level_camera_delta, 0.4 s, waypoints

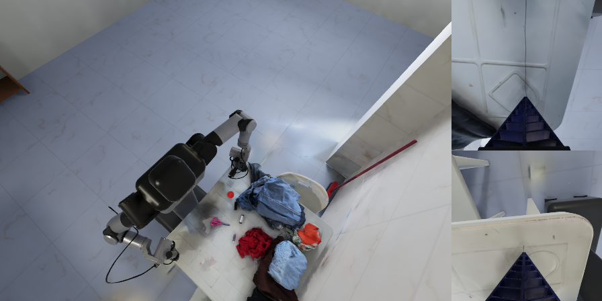R -325 1574 79, 0 100 0, -71 0 71, 0. L 98 1570 639, 0 100 1, -81 -1 59, 0. Camera 1597, 0 89 45, 100 0 0

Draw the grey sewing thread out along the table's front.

R507470504500477500544 L498487497500504500552
